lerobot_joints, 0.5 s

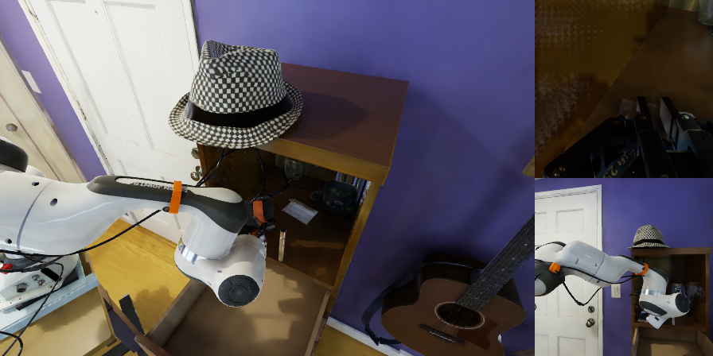R joints -89 48 46 -88 33 110 66, 558 -398 -364, 61 67 -42, 74 -67 0, 18. Camera 255 -813 202, 50 59 -64, 76 -65 1
{"j1.pos": -88.6, "j2.pos": 48.4, "j3.pos": 46.1, "j4.pos": -87.7, "j5.pos": 33.1, "j6.pos": 109.7, "j7.pos": 66.4, "grip.pos": 20}

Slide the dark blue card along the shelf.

{"j1.pos": -91.8, "j2.pos": 45.7, "j3.pos": 46.0, "j4.pos": -92.1, "j5.pos": 34.5, "j6.pos": 112.0, "j7.pos": 65.5, "grip.pos": 21}
